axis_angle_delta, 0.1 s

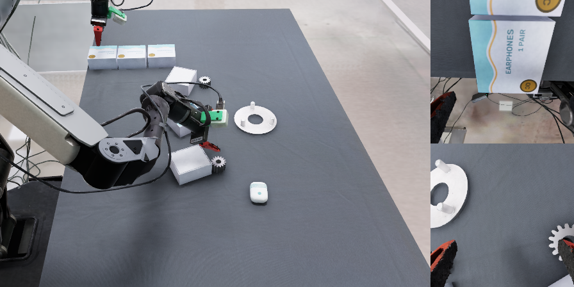R 507 -158 77, 70 9 -71, -22 -92 -34, 81. L 153 357 114, -17 -1 -99, -2 -100 1, 99. Camera 369 -921 820, 12 70 -71, 99 -14 4

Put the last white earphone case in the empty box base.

right position: 4.7 -6.1 1.5; rotation: 0.17 0.42 -0.89 25.8; gripper: 7.5
left position: 0.0 0.0 0.0; gripper: 10.0
